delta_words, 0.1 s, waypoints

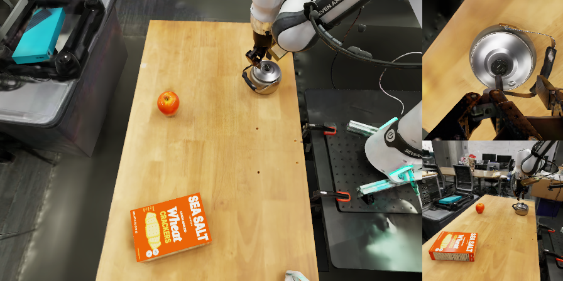R 169 670 623, 13 98 13, -75 18 -64, 41. Camera 809, 0 90 45, 100 0 0

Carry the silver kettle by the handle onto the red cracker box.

R left 32 down 18 near 19 tipaway 10 cw 4 tipright 10
